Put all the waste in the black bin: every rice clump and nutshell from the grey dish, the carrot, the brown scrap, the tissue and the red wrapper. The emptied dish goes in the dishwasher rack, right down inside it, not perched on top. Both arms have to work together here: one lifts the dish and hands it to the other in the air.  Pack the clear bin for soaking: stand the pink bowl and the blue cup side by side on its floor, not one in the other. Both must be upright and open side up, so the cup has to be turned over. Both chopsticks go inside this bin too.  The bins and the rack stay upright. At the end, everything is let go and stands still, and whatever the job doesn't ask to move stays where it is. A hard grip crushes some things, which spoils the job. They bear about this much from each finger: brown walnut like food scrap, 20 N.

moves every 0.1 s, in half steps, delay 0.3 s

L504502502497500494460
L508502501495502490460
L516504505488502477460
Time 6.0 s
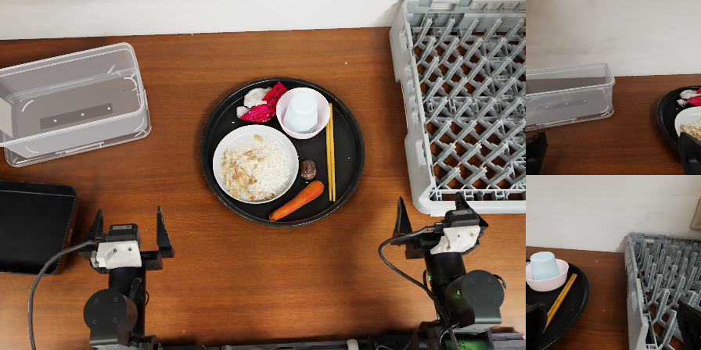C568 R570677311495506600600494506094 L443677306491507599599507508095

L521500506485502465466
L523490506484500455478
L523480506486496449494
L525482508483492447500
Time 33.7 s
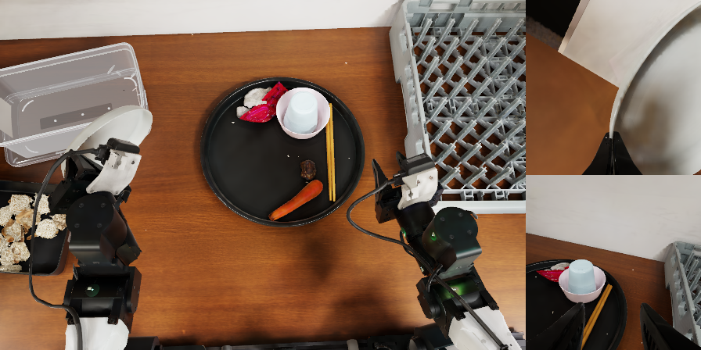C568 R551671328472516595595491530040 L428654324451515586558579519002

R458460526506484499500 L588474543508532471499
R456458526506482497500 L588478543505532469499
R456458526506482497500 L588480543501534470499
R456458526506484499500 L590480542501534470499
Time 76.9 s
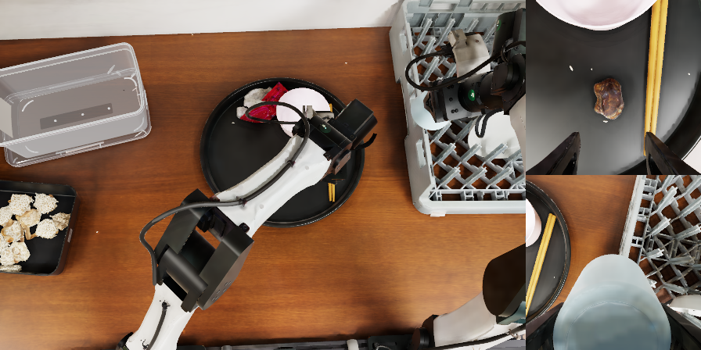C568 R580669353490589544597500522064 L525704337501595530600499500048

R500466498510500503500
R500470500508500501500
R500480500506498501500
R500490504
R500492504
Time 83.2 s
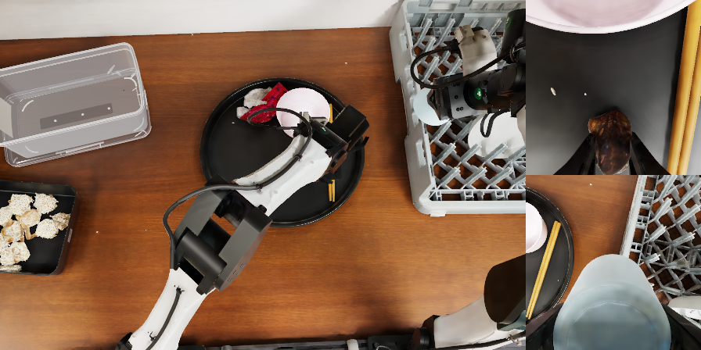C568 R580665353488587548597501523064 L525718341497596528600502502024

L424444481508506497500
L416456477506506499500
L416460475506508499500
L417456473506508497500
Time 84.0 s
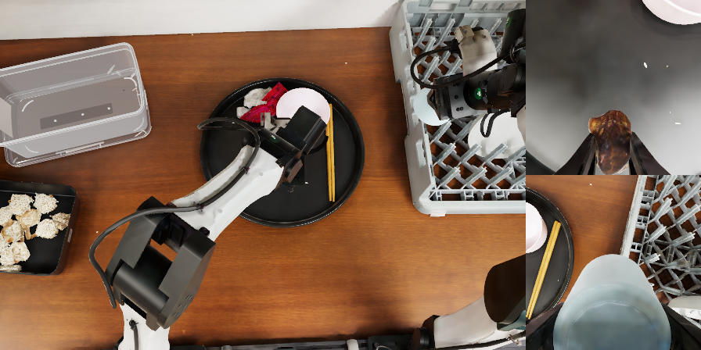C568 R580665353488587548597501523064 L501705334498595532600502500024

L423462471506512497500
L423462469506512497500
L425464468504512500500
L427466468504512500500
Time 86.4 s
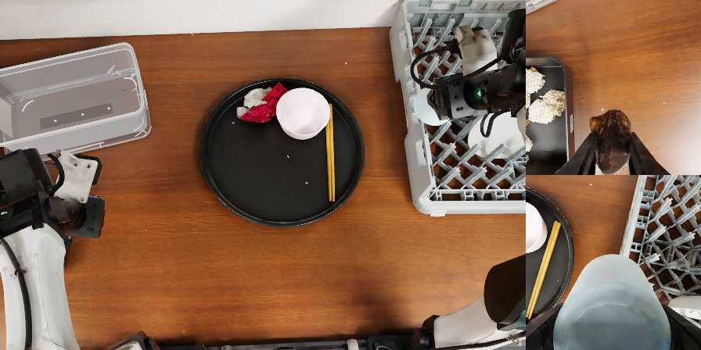C568 R580665353488587548597501523064 L416691307495594534599510488024

L440522481506518499500
L438524485506518499500
L437522487508516501500
L437522491510516501500
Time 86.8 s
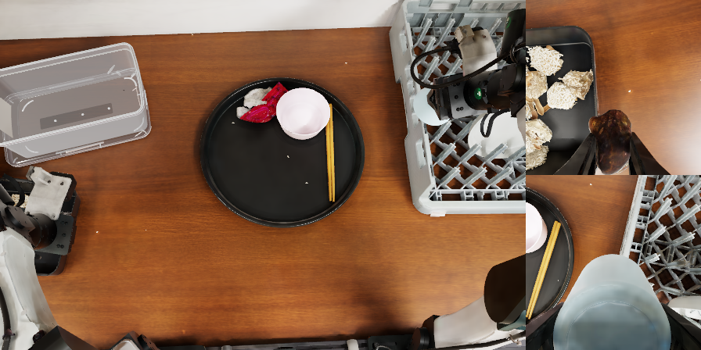C568 R580665353488587548597501523064 L406696302497595531598509484024

L435520494512514503500
L446530497510512499500
L458536500506510495500
L476524506506510495500
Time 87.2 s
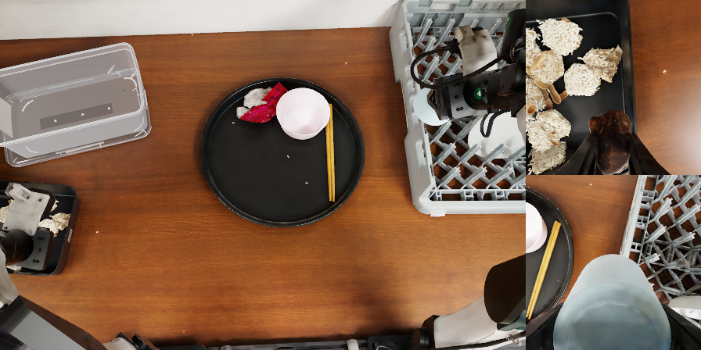C568 R580665353488587548597501523064 L393704297498595530598508481024

L489520509506508495500
L493518513506506495500
L495522512506504495500
L495520512506502495500
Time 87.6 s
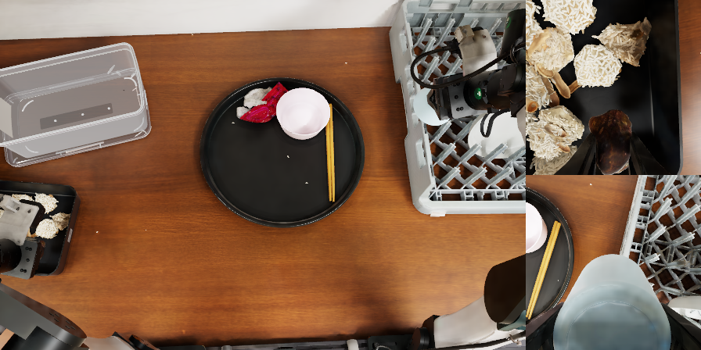C568 R580665353488587548597501523064 L389710296502596528598504479024

L497514510506502495500
L501512508506502495500
L499508508506502495500
L499508510506502495500
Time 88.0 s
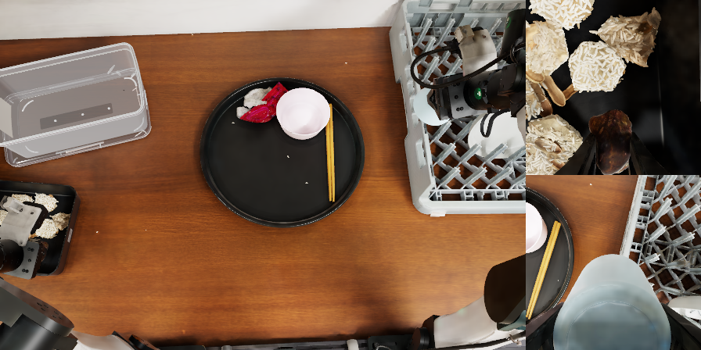C568 R580665353488587548597501523064 L389715296505596526597501478024

L499506510506500495500
L497502510506500497500
L495500512506500499500
L495498512506500499500
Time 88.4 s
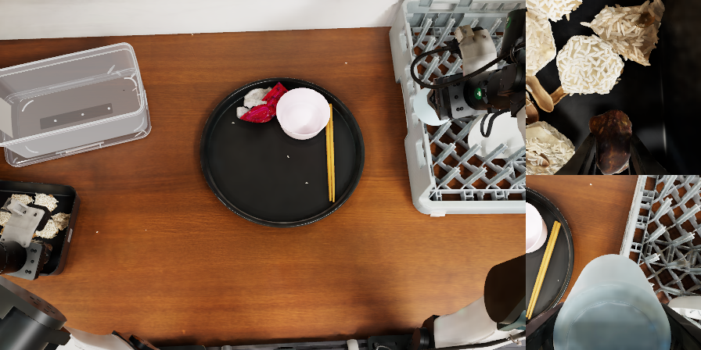C568 R580665353488587548597501523064 L389719296508597524597498477024

L497496510508500499500
L497494510508500499500
L497494510508500499500
L499494510508500499500
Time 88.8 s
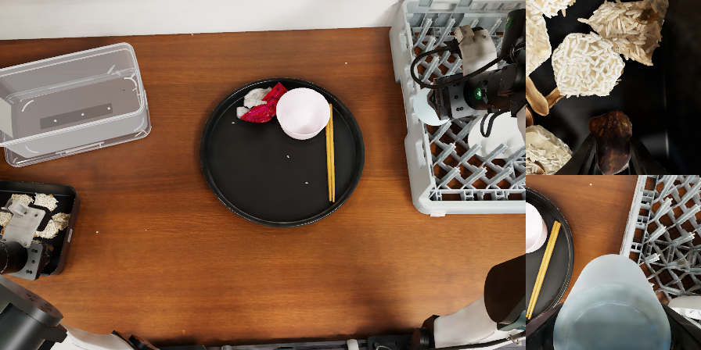C568 R580665353488587548597501523064 L389719296508597524597498477024

L499494510508500499500
L499494510508500499500
L499494510506500499500
L499494510506500499500
L499494508506500499500
L499494508506500499500
L499494508506500499500
L499494508506500499500
L499494508506500499500
L501496508
L501496506
L500496504
hold
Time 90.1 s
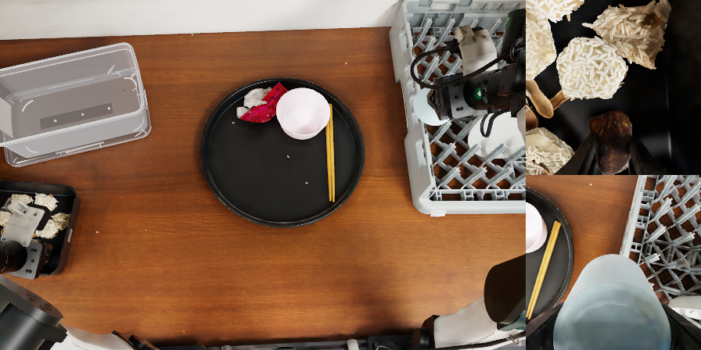C568 R580665353488587548597501523064 L388719297508596526597498477024

hold
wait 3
L500498500502500500521
L500498500500500500521
L500498500500500500510
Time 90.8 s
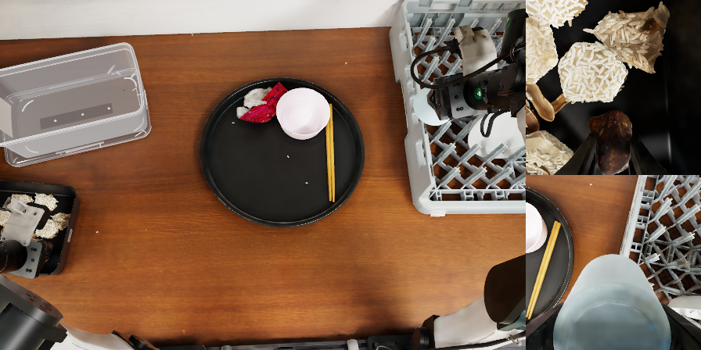C568 R580665353488587548597501523064 L389719297508596527597498477024

hold
hold
hold
L498490500502500502500
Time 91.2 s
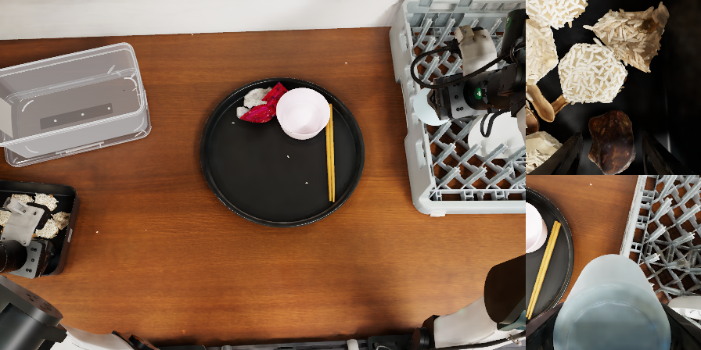C568 R580665353488587548597501523064 L389719297508596527597498477044

L498480500502500504500
L498456500507500509500
L498432500511500513500
L502414504514500517500
L512414505513500515500
L535430511507500509500
L554444517
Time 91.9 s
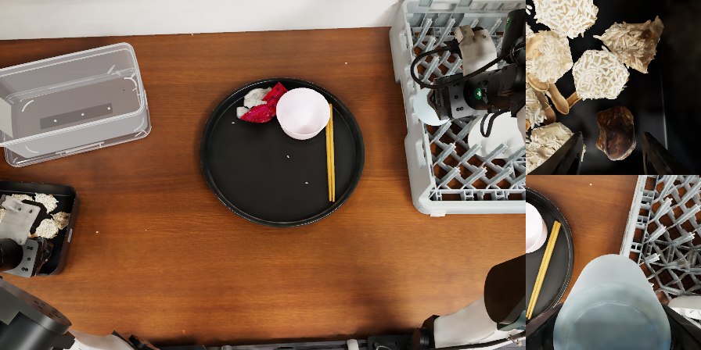C568 R580665353488587548597501523064 L388711298503595532597505478044

L572458524498496500500
L580466521494492499500
L584476515490488497500
L585484511488486497500
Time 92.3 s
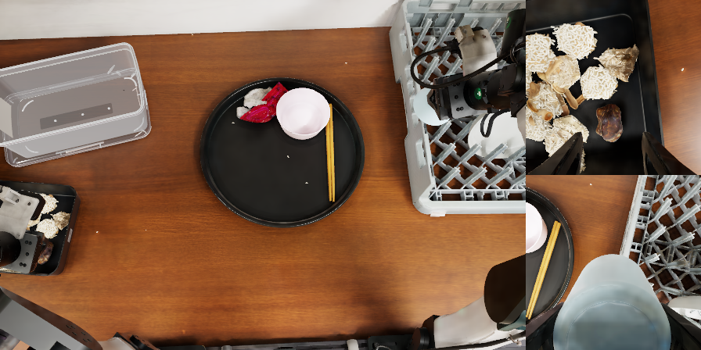C568 R580665353488587548597501523064 L394700301500593536597510476044

L585490507488484497500
L583492505488482497500
L583496505488482499500
L581498505488482499500
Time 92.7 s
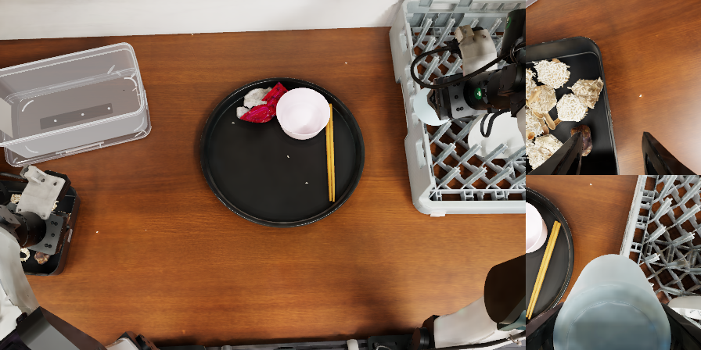C568 R580665353488587548597501523064 L408695307501594534597508475044

L579500503486480501500
L577502503488480503500
L573500508490480505500
L571496508492478505500
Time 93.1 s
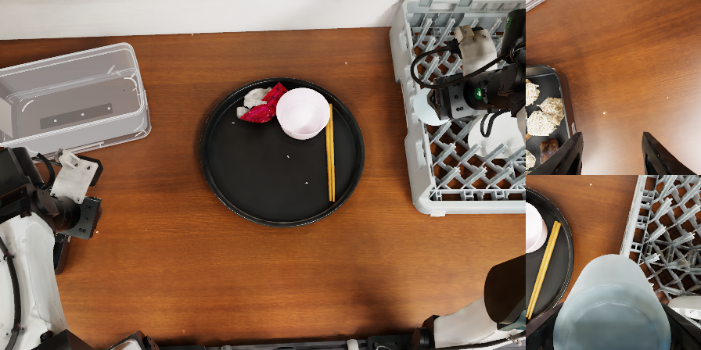C568 R580665353488587548597501523064 L423693311502595531597506477044

L569496510495478506500
L568494516499478508500
L564492521499478508500
L562496525499478508500
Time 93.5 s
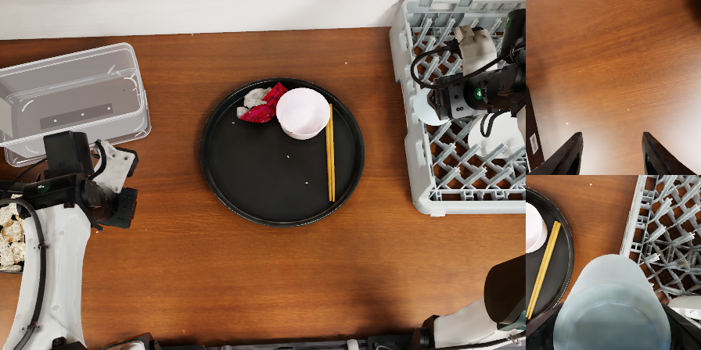C568 R580665353488587548597501523064 L438693314502596527598504479044

L564502525499478508500
L564506523499480508500
L564506525503480508500
L565504528505480510500
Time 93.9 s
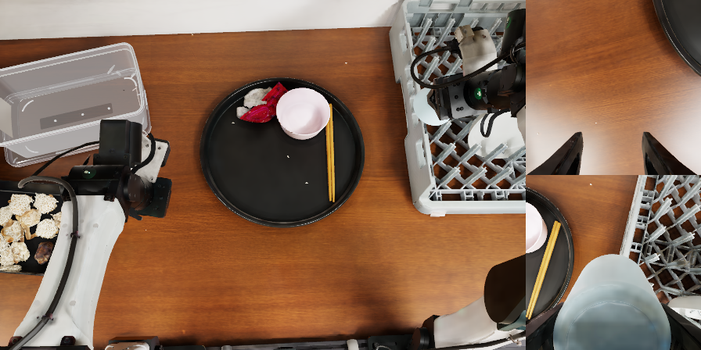C568 R580665353488587548597501523064 L452692318500596527598505482044

L565504530507480509500
L565506534509480509500
L565506534509480507500
L565508532509480507500
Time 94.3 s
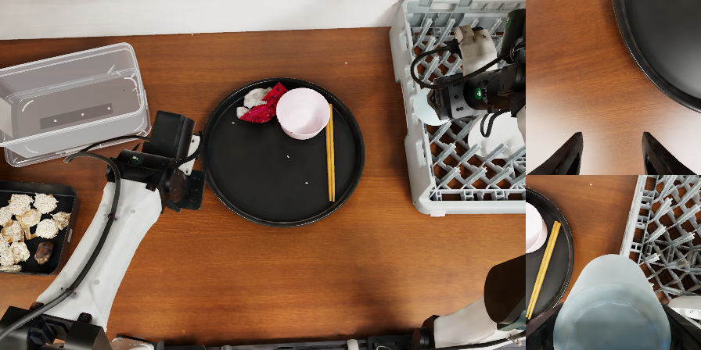C568 R580665353488587548597501523064 L465693321498597526599506486044

L567508534511482507500
L567510534513482507500
L567510534513482507500
L567512532513484507500
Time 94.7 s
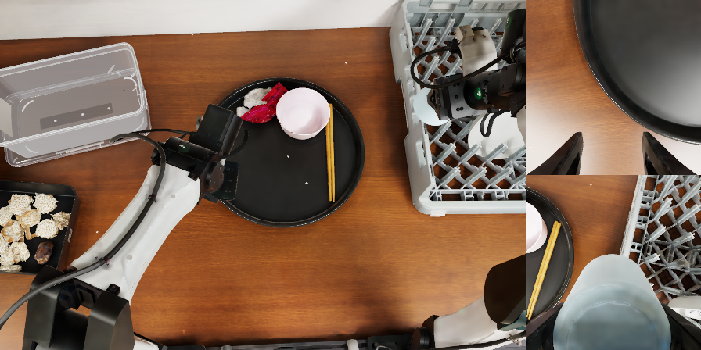C568 R580665353488587548597501523064 L479695326497596528599507490044

L567512534514484505500
L567512534514484505500
L569512534514484505500
L571512534514486503500
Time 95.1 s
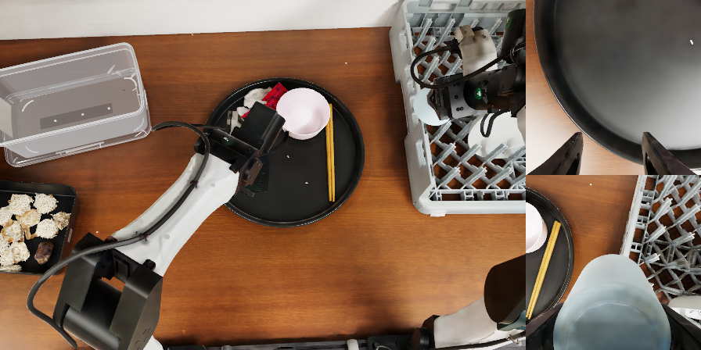C568 R580665353488587548597501523064 L492698331496595531600506494044

L569514534516486503500
L569514534516486501500
L571514534516488501500
L571514532514488501500
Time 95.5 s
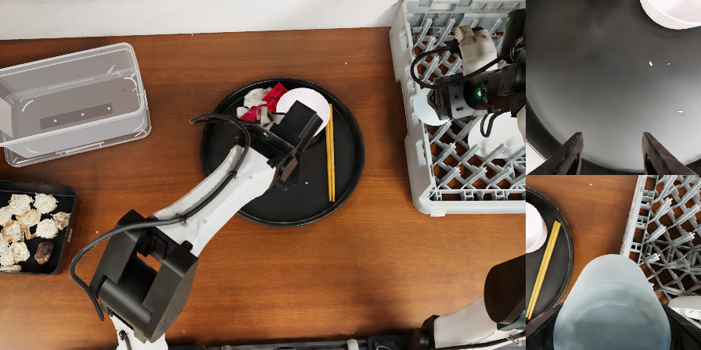C568 R580665353488587548597501523064 L506700336497593536600505497044

L573514532514492503500
L569514530512494503500
L560516525510496505500
L542514518507498507500
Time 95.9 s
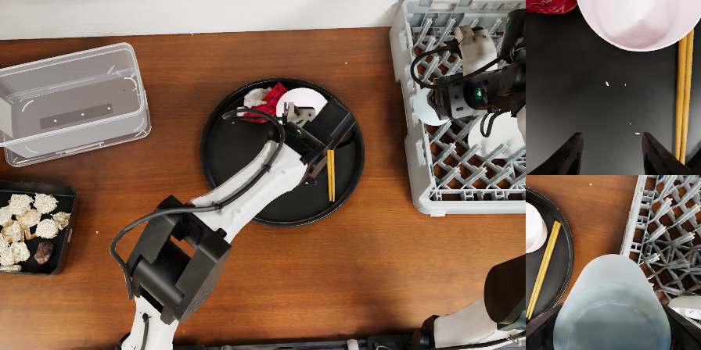C568 R580665353488587548597501523064 L520702341499592540600501500044

L531514513505498508500
L525512512505500508500
L525512510505500510500
L521512506505500510500
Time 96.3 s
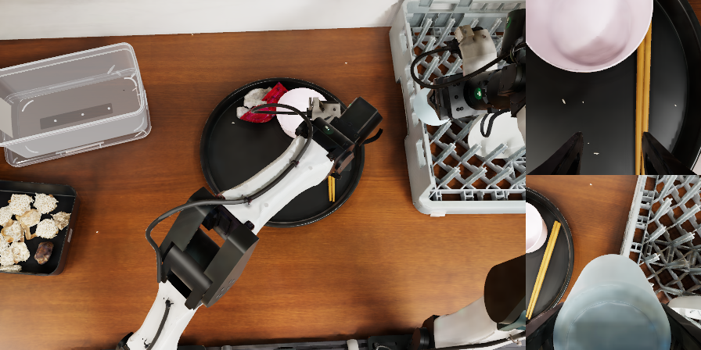C568 R580665353488587548597501523064 L530704345501591542600499498044

L516514505505502510500
L510512501505500510500
L508512501503500510500
L510512501503502510500
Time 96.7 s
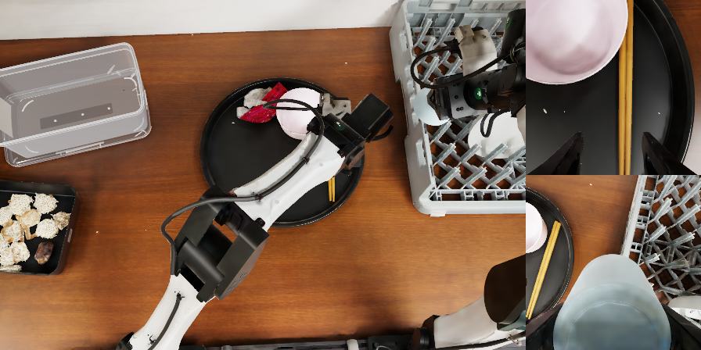C568 R580665353488587548597501523064 L535705347503590543600498497044

L512512503503502510500
L508514499503502510500
L504512498503502510500
L500512496503500510500
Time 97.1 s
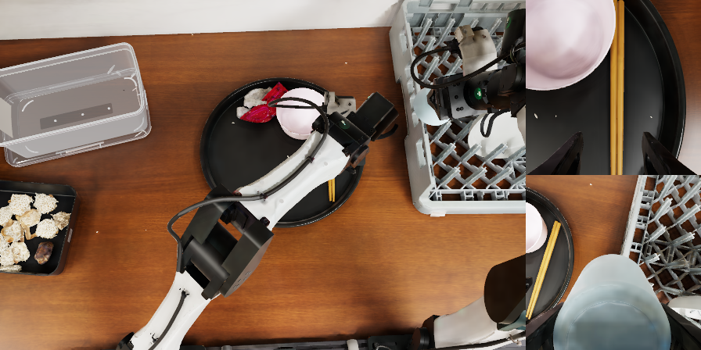C568 R580665353488587548597501523064 L536705348503590543600498496044

L500510496503500510500
L500512496503500510500
L498512496503500510500
L497514494503500512500
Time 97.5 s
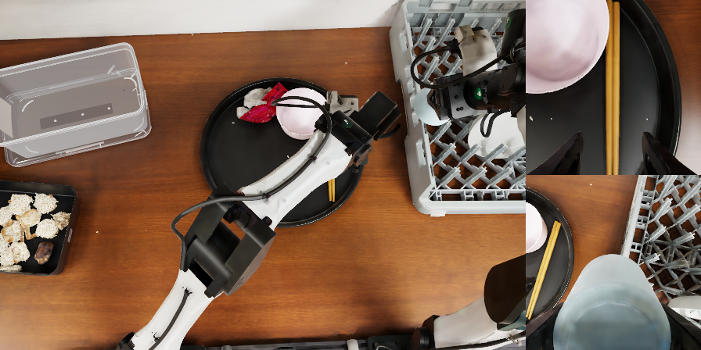C568 R580665353488587548597501523064 L537705348503590543600498496044

L497514494503500512500
L498512496503500510500
L496512496503500510500
L496512496503500510500
L496512496503500510500
L496512496503500510500
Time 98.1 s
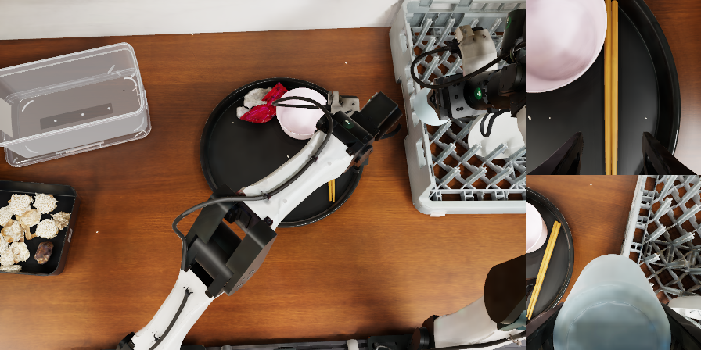C568 R580665353488587548597501523064 L538705348503590543600499496044

L496512496503500510500
L496510498503500510500
L496508498503500508500
L496502500
L496498502
L496498502
hold
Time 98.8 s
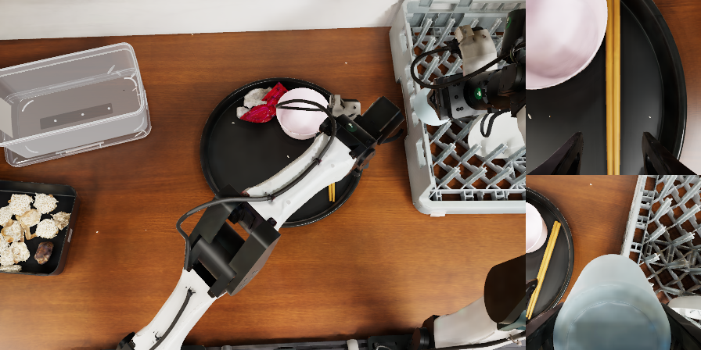C568 R580665353488587548597501523064 L537706347500590544600502496044

L498504504
L498510504
L501516506
L499518506
L496524504
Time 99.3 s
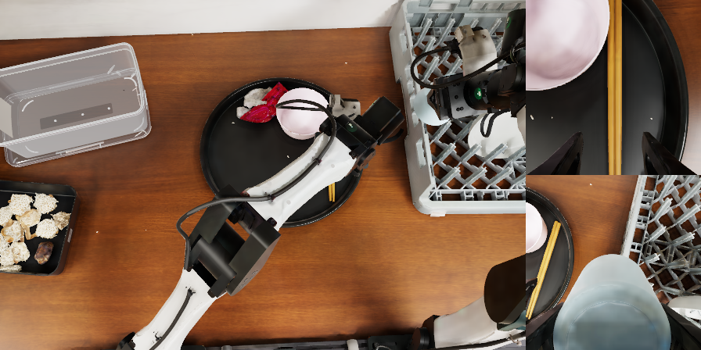C568 R580665353488587548597501523064 L537706347500590544600502496044

L497526506
L497528506498498502500
L495532506
L497530506
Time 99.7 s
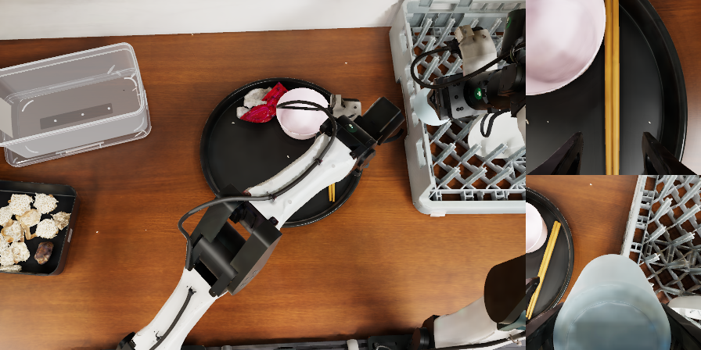C568 R580665353488587548597501523064 L538707348501589545600502495044

L499522508
L497520510
L497522510
L495524510500498500500
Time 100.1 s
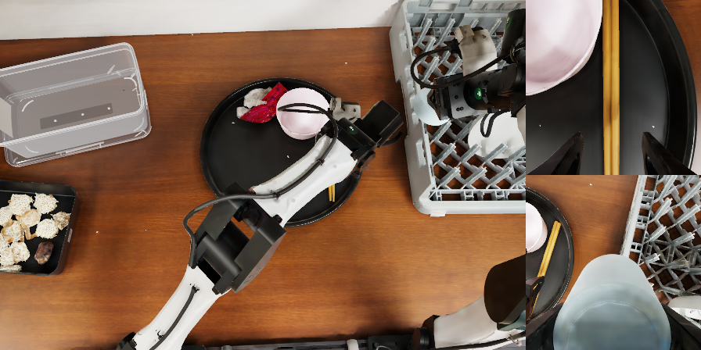C568 R580665353488587548597501523064 L538711348500590544600503495044

L493524513
L491524513
L489528513
L487528513
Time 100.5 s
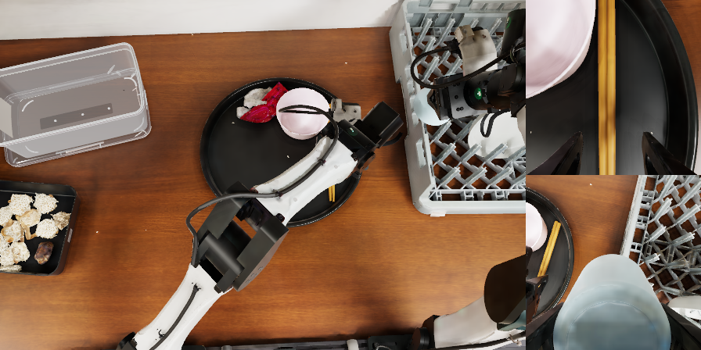C568 R580665353488587548597501523064 L539713349500589545600502495044

L487528515
L485524515
L487524515500496500500
L489520517
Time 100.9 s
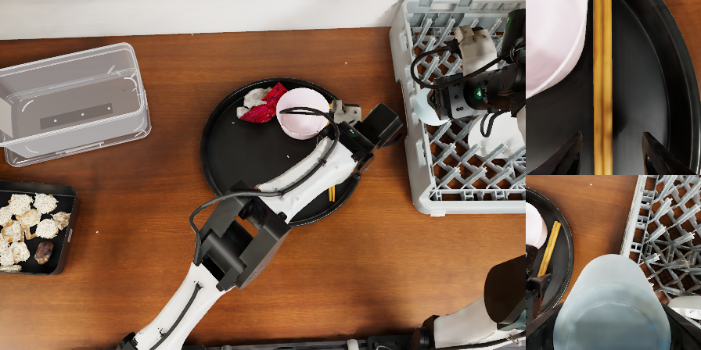C568 R580665353488587548597501523064 L539716350500589545600502495044

L487518515
L485522513
L487518513
L487518513
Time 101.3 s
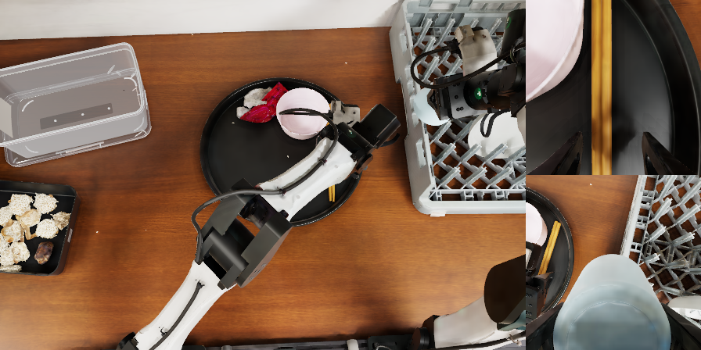C568 R580665353488587548597501523064 L540718351500589545600502495044

L487514513
L487510513
L487510511
L489508511
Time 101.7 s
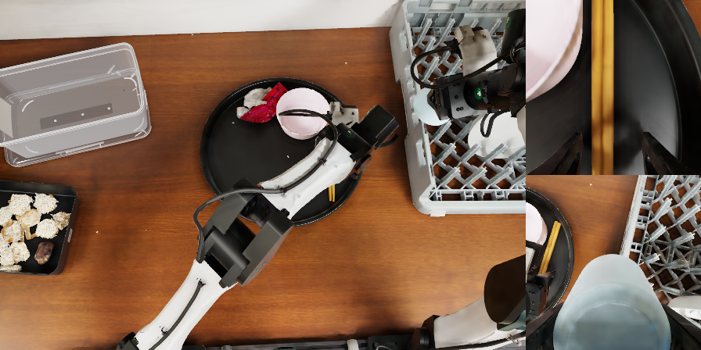C568 R580665353488587548597501523064 L539720352500589545600502496044

L489508511
L489508511
L489508511
L489508511
L500500500500500500500
L500500500
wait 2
